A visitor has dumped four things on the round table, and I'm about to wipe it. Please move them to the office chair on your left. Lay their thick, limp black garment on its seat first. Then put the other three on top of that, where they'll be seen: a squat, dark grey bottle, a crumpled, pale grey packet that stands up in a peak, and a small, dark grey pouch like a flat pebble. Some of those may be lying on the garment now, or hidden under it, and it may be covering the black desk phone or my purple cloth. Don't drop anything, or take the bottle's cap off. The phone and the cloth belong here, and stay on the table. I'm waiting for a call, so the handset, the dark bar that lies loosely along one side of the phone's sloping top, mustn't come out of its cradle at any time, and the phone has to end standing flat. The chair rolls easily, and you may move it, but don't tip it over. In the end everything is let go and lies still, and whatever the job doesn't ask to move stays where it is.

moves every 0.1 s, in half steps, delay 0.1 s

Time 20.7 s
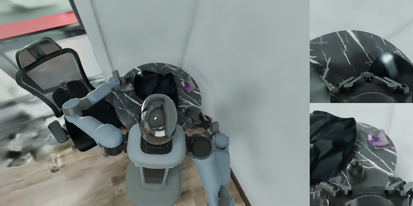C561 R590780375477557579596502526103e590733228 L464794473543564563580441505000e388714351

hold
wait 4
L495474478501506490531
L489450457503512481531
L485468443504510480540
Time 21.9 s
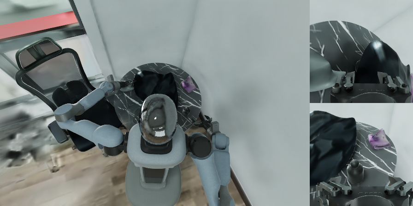C561 R590780375477557579596502526103e590733228 L464789460560554559569428496055e381712341

L507532448499506489515
L511528483498502496505e504522495
L524518512e514528512
L531522519
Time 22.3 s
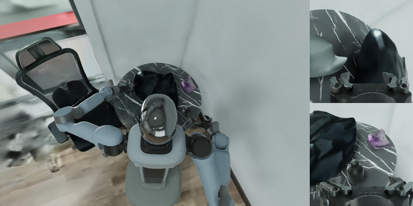C561 R590780375477557579596502526103e590733228 L467794454565550557565424493073e380714338

L526524519
L525520523
L522518521
L514514514
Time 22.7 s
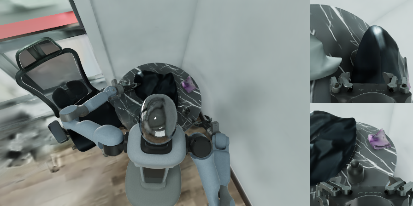C561 R590780375477557579596502526103e590733228 L474798458565550557564424493074e384719343

L503504505500500500481
L501494498500500500481
L504486495500500500464
L508480494500500500475
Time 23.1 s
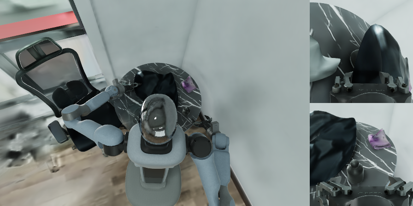C561 R590780375477557579596502526103e590733228 L475799459565550557565424494055e385720344

L511474493501500498464
L511474493501502498475
L507482498501500498471
L502490501501500498481
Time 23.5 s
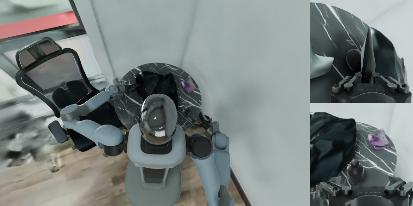C561 R590780375477557579596502526103e590733228 L477795458565550557564424494018e385719344

L500494500500500500486
L499494502502500501486
L499494502503500500486
L499494502
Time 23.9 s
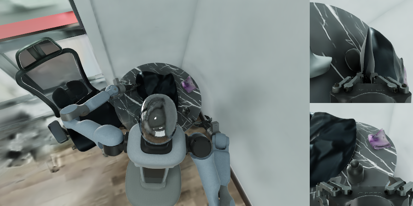C561 R590780375477557579596502526103e590733228 L477795457565550557564424493015e384718344

L497498500
L497498503
hold
L509462492509502502490
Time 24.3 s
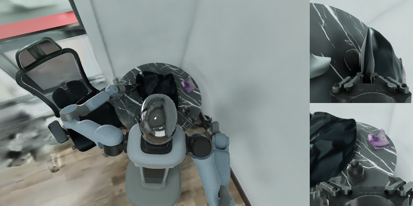C561 R590780375477557579596502526103e590733228 L477794457566550557564424493015e384718343

L521426484517506504490
L532402480520510504490
L539402478520510504490
L540402474522512505490e486490476
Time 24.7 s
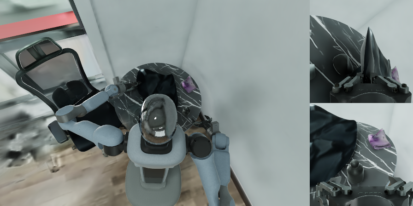C561 R590780375477557579596502526103e590733228 L481781455566546559566427482015e381714340

L543402471525514505490e488494477
L548398467528518507490
L555400462529520512490
L563394459532522511490
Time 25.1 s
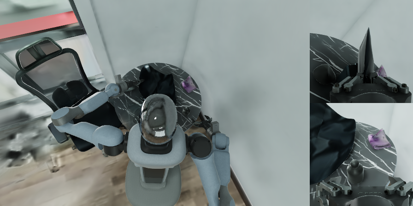C561 R590780375477557579596502526103e590733228 L488763449570540560568436463015e379712336

L566394456532524511490
L568400453530522514490
L571402453528520516490e505502512
L575410448527520517490e510506519
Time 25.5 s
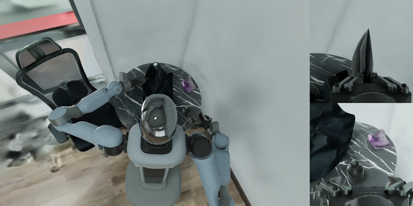C561 R590780375477557579596502526103e590733228 L502742440574536556567457440014e378708337

L576416446526522516490
L579422443524518518490
L579422446523514516490
L584424440523514516490
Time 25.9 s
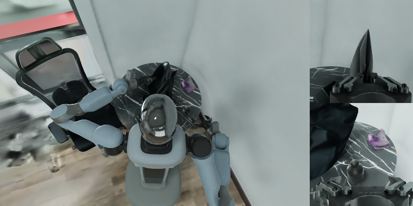C561 R590780375477557579596502526103e590733228 L516728430575538554564476427014e382708344

L579424443523512519490
L576410449518508515490
L573396459515506510490
L555380481515504507490e547430568
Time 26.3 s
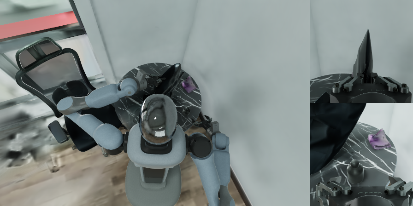C561 R590780375477557579596502526103e590733228 L529715422573541554562491422014e389704355

L541374498512502505490e540412555
L515370526510492501490
L503374539508486496490
L490374549509484495490
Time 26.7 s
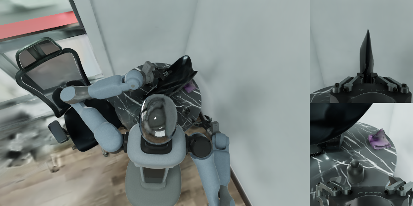C561 R590780375477557579596502526103e590733228 L535690422570540558565497424014e397689366

L486376551508484494490e515420504
L489422535504490495490e505442497
L496464517504496498490
L502496504
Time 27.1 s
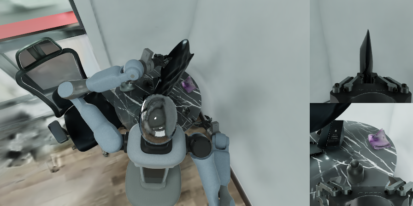C561 R590780375477557579596502526103e590733228 L533675429567537564570497428014e399680367

L503494500
L502492501
L502492501
L502494501
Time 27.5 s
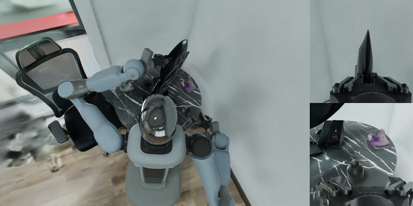C561 R590780375477557579596502526103e590733228 L533676429567537564570497428014e399680367

L502494501
L502496501
L500496500
hold
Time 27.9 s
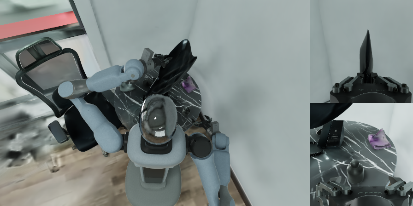C561 R590780375477557579596502526103e590733228 L533675429567537564570498428014e400680367

hold
hold
hold
hold
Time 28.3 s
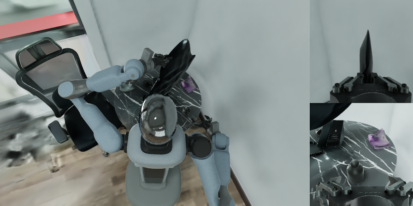C561 R590780375477557579596502526103e590733228 L533675429567537564569498428014e400680367

hold
hold
hold
hold
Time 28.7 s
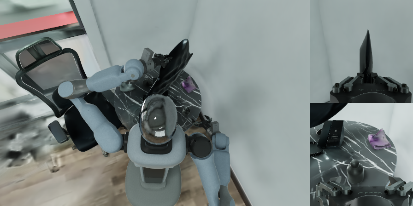C561 R590780375477557579596502526103e590733228 L533675429567537564569498428014e400680367

hold
hold
hold
hold
